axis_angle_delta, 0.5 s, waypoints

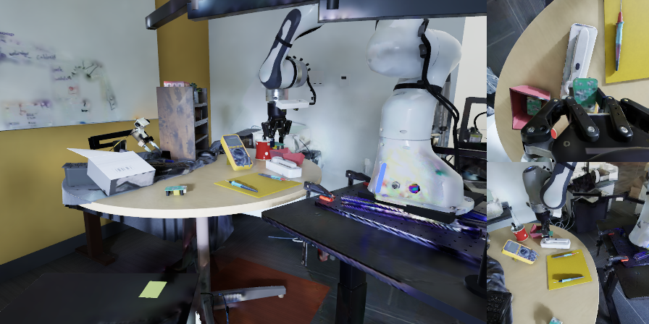R 540 -96 114, 2 -3 -100, 8 100 -3, 43. Camera -335 761 304, 77 -60 -21, -62 -79 -1

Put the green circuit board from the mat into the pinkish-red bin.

position: 7.6 -13.4 -1.4; rotation: 0.34 0.18 -0.92 5.6; gripper: 0.2
